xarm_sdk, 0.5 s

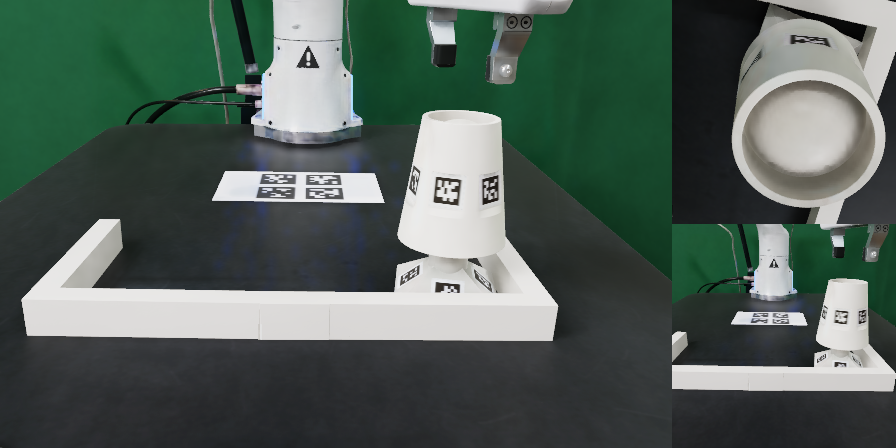R 596 98 200, 1 1 -100, 98 17 1, 79. Camera 1082 -41 249, -93 8 -35, 8 100 3
arm.set_servo_cartesian([595.7, 98.2, 200.0, 179.6, -0.6, 100.0])
arm.set_gripper_position(841)

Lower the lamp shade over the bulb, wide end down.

arm.set_servo_cartesian([594.8, 97.4, 220.1, 180.0, -0.2, 99.9])
arm.set_gripper_position(850)
